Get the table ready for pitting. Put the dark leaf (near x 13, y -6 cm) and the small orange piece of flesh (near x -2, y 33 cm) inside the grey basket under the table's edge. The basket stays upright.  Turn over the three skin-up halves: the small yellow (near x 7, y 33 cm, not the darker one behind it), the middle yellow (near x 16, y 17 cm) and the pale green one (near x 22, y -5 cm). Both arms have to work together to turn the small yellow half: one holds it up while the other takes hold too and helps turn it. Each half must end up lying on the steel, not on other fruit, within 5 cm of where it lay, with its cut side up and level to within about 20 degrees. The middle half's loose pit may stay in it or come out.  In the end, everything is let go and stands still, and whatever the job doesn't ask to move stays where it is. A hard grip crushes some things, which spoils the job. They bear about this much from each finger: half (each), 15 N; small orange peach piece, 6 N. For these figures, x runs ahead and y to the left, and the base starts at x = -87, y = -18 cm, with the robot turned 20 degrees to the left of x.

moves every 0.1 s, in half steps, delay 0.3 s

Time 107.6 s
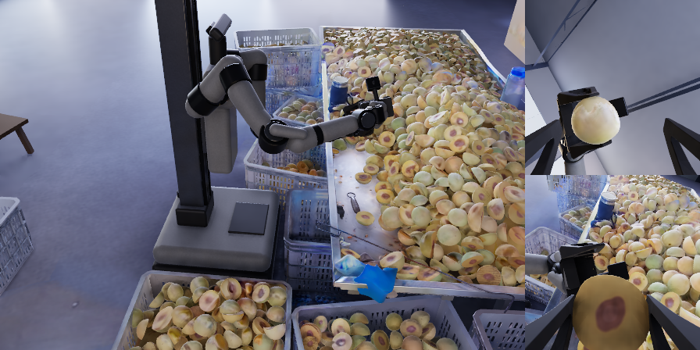C534 R593682619505536593598480502060e504667543 L593689633534418454457443570088e496720660

R501558528488532514500 L494510565538494481500
R501556528488532514500 L494510567538492481500
R502556530488532514500 L494512567538492481500
R499556538488532514500 L494512567538494481500
R497554545489530513500 L494512567538494481500
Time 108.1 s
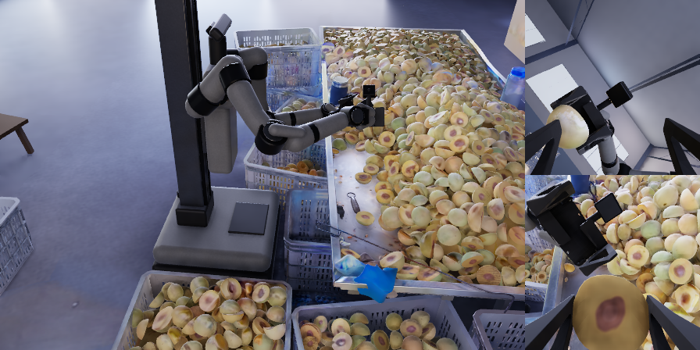C534 R594698625526550583597491476060e503668543 L591691649525432431445432548088e497719681

R498552551491524511500 L495508563534494482500
R498554555493520511500 L496508555530494484500
R498548549495516509500e519544542 L497508543525496487500
R497550547497514508500e517546544 L497508539523496487500
R500554552497514506500 L498508538525496487500
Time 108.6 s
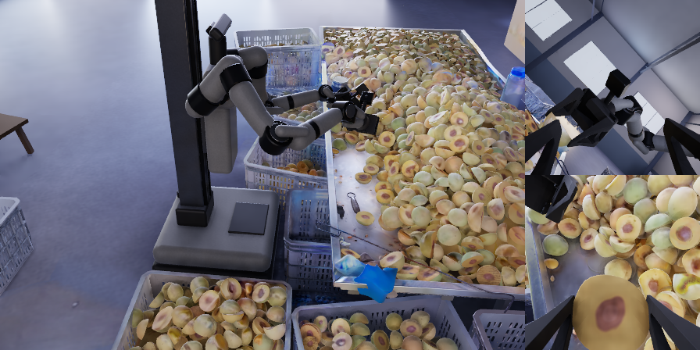C534 R595711635540561568588496453060e507673549 L589694664520451415433430525088e496713698

R505554556495514507500 L499508542525496487500e492470549
R499536542496508504500 L499504528517498490500e493476539
R499534542498508504500 L498506520515498492500
R503544544495512505500 L498510520519498490500
R500556556495514507500 L499512526523498487500
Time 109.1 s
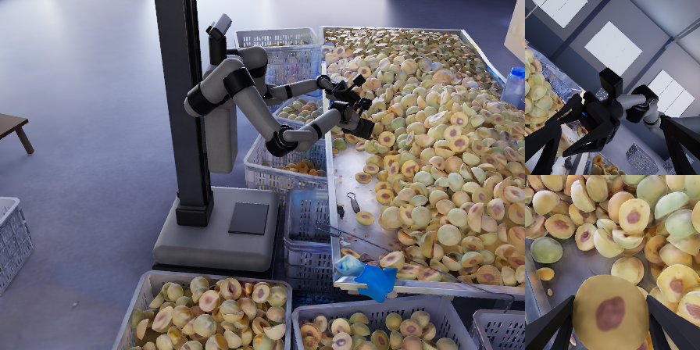C534 R594723647542566562583500444060e512681561 L589696673520467408426433508088e495707708

R497532545498508504500 L500510520517498492500
R495534545498508504500 L500510518517498492500e493476529
R503546544494512505500 L501512524521498490500e492472533
R500556556495514507500 L503514528525496489500
R497530545498508504500 L502512518515498492500
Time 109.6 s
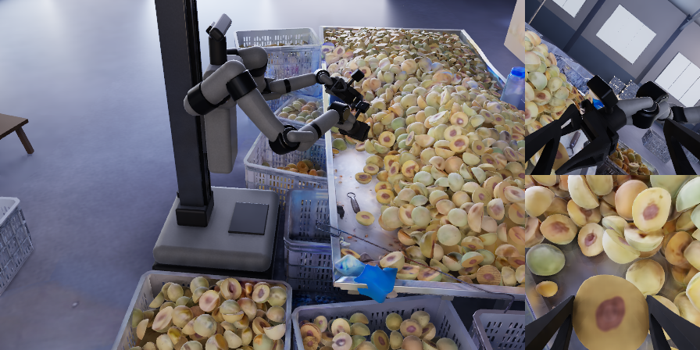C534 R595732656545571555577500436060e514687574 L589697678519478404421439499088e494703713

R497530545498508504500 L502512520517498492500
R503544544494512505500e496522571 L503516526525496487500
R500550548494512505500e493522577 L501516530527496487500e491472527
R492550549499508506500 L502516534529496487500e490468531
R498546538500506502500 L502520538535496486500
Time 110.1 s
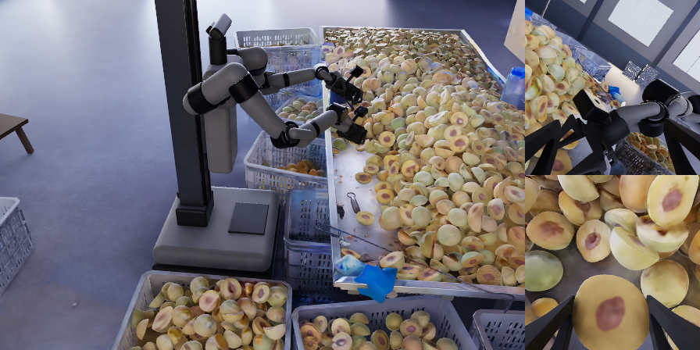C534 R597744665547575545570500428060e515690587 L590700683521492403417446486088e492698719

R502542518 L503524540536496484500
R497540508 L505524542538494482500
R498530504 L507522541538494482500
R499522506 L505522540538496483500
R499510508 L505522542538494483500e482476522
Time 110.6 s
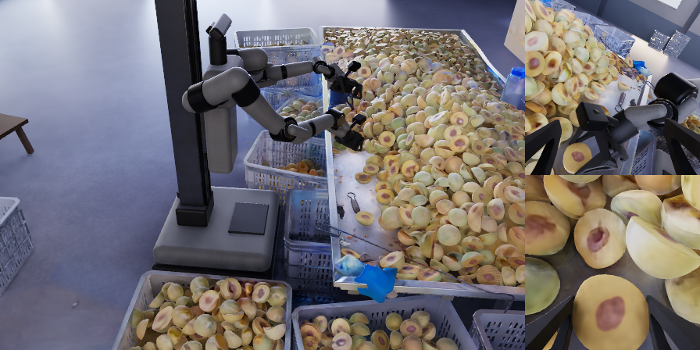C534 R596756672548577542566500425060e514692599 L591703692525515404411464471088e490692724

R499504508 L505520544538494482500e480478520
R499502506e493514505 L503520542536496484500
R498500504e493516505 L502522538534496484500
R494502505 L501518528527498489500
R496502504 L500514520517498492500
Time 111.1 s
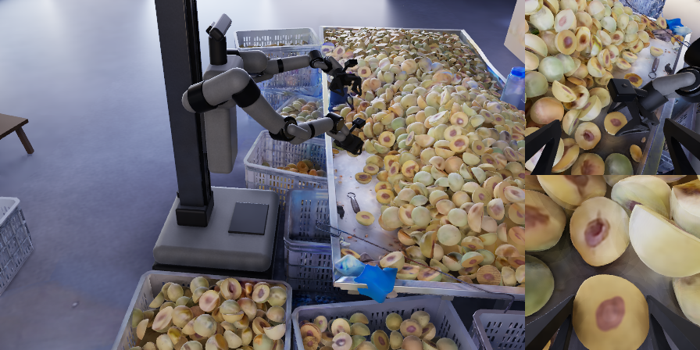C534 R597759672548577542566499425060e514692601 L593707702534539415410489459088e486688728

R500502500500500502517 L501506510509500495500
R500500500500500502517 L500504504506500497500
R498500502500500500510 L500504502
L500504502
R500504498 L500504502
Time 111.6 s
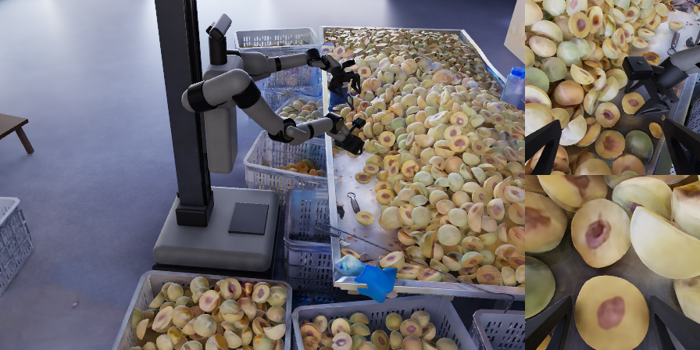C534 R596758673548577543566501425075e513693601 L593709706538547420410499456088e484688729

R500504498 L500504502
R500486498
R500472500
R502474502
R499484494
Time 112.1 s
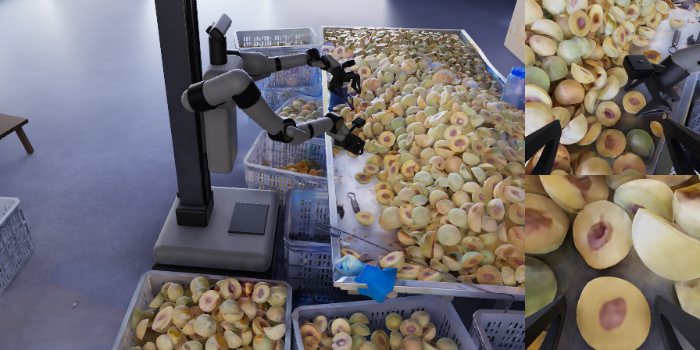C534 R596758673547577542566500425076e513693601 L593709706538548421410500456088e484688729

R496486486
R497484490e491518489
R497484494e489518495
R494490497
R494492497
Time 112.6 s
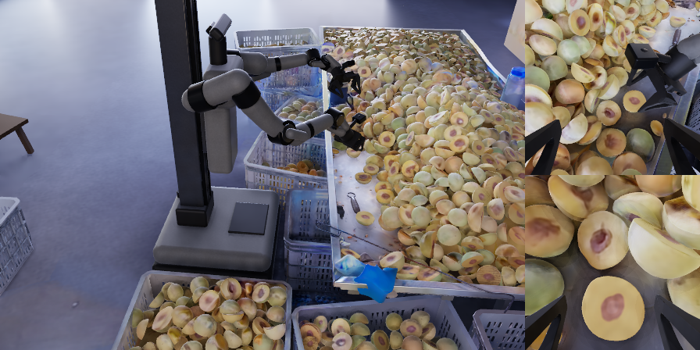C534 R596752672548577542566500425076e513695599 L593710706538548421410500456088e484688729

R493492493
R495498494
hold
R498504498
hold
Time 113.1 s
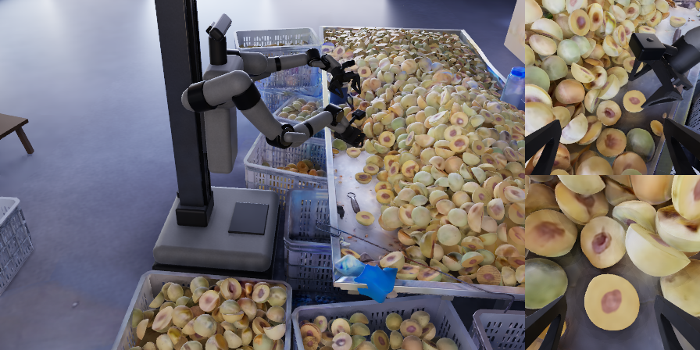C534 R595748671548577543566500425076e512697597 L593710706538548421410500456088e484688729

R498504498
hold
hold
hold
R496496484504498500500
R491490471506496497500
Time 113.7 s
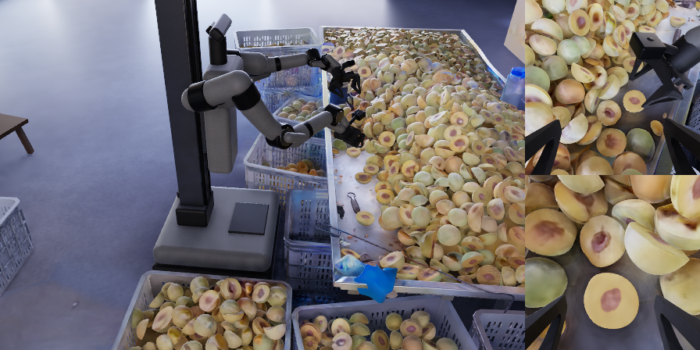C534 R595749671548577542566500425076e511698595 L593710706538548421410500456088e484688729

R486488447506494495500
R479490436507492495500
R480490432507492495500
R480490430507492495500e463524424
R480484434509492493500e461520424
R482484430509492491500
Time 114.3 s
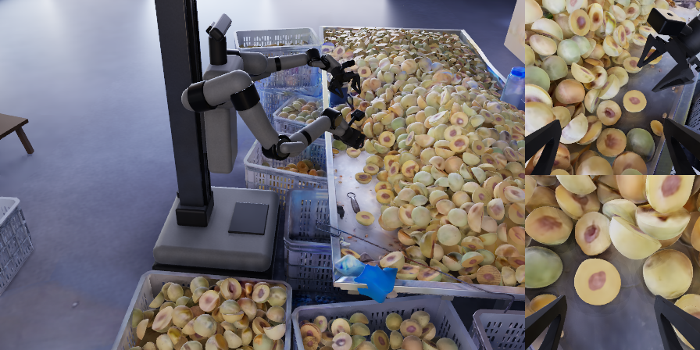C534 R592744659550571550569502428076e507702581 L593710706538548421410500456088e484688729

R488494447506496495500
R486492449506496497500 L498504498504502502500
R482480450509492495500 L497508494506502501500
R482476434511490491500 L497512490506504501500
R488492447506494495500 L495512493
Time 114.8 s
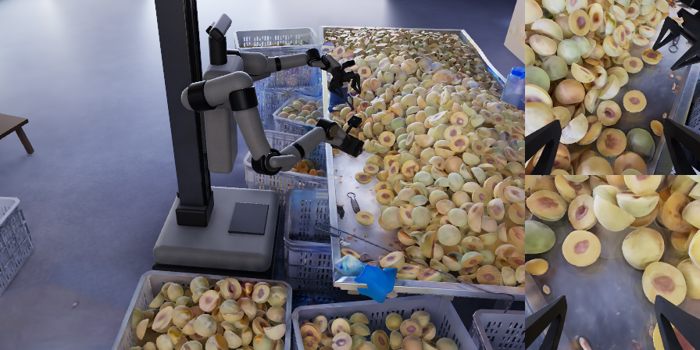C534 R587740645550565558574503433076e498704564 L593710706538549422410501457088e484687729

R482496452506494497500 L492520487511506505471
R482478450509492493500 L492526481517508504471
R480476432509492493500 L491528477519508506484
R488492447506496495500 L494518485513506505500
R487494453506494495500 L492522483515506504500
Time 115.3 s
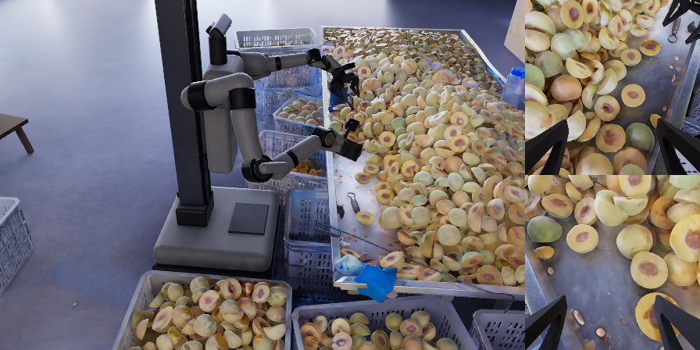C534 R583734632550556566579504438076e491701551 L592713704534556425408503461058e484686730

R486482449511490495500 L492526481519508506500
R486482431511490493500 L489530475521510508500
R492494449504494496500 L494520487515506504500
R489498457506492497500 L494516485514506502500
R496486450513490492500 L492524481521508504500
